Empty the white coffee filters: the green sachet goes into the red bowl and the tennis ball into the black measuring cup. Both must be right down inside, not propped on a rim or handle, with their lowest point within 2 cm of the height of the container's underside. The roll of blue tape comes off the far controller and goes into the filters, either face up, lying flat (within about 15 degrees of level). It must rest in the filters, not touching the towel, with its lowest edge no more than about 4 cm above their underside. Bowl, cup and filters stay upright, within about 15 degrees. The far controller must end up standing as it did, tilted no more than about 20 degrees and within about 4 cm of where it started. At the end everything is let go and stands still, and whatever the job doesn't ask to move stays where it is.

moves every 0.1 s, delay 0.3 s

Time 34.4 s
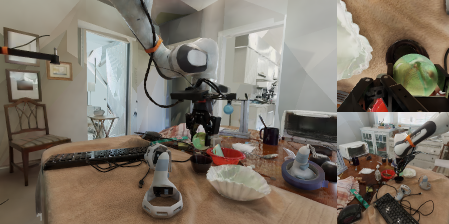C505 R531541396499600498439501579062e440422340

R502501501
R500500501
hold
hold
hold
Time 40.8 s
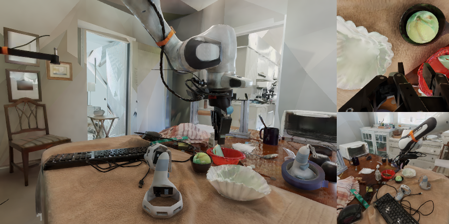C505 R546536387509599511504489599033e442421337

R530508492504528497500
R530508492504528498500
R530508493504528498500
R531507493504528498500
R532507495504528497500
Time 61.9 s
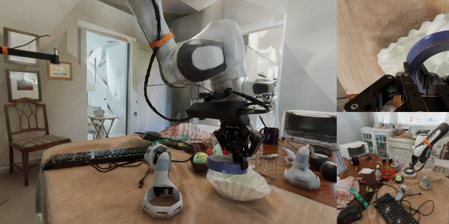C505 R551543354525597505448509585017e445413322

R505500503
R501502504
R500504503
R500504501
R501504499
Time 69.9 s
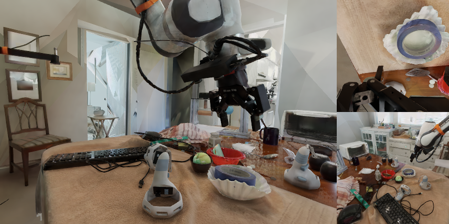C505 R547521355528596508451507587088e434403312

R505499501
R504499501
R504501501
R503502501
R502502500
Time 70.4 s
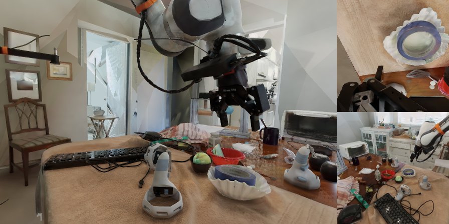C505 R547521354527596507452507587088e434403312

hold
hold
hold
hold
hold
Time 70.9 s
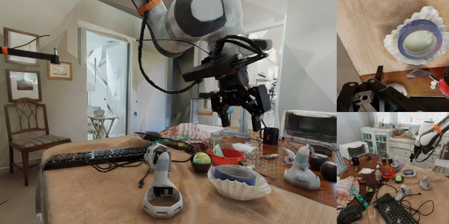C505 R548521355527596507452507587088e435404313

hold
hold
hold
hold
hold
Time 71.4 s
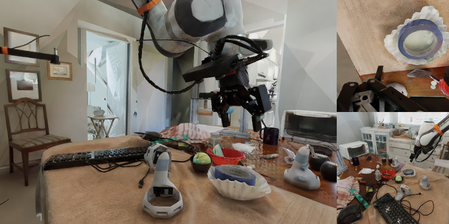C505 R548521355527596507452507587088e435404313

hold
hold
hold
hold
hold
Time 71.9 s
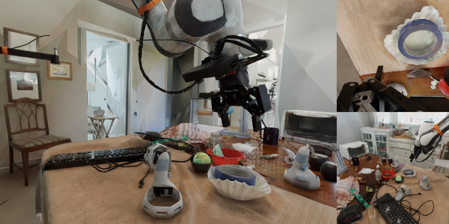C505 R548521355527596507452507587088e435404313

done
